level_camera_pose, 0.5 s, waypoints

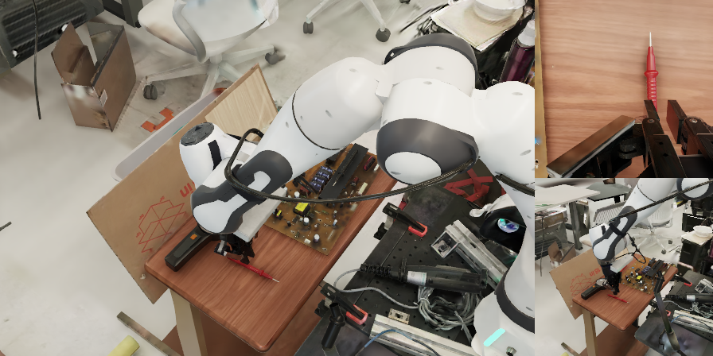R -43 1112 676, 24 95 -17, -53 -1 -85, 17. Camera 1165, 0 78 63, 100 0 0
R489778419524595483447499415017

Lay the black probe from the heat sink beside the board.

R509769437513597481418500443017
